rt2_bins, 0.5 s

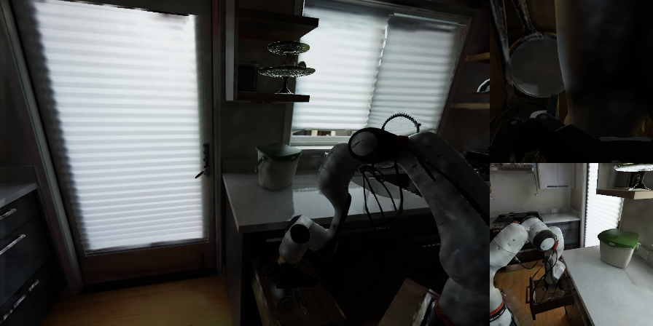R 509 74 -267, 33 -11 -94, 48 88 6, 88. Camera 57 620 475, 76 -58 -29, -60 -80 3

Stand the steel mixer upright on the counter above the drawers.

0 128 128 128 128 129 129 116
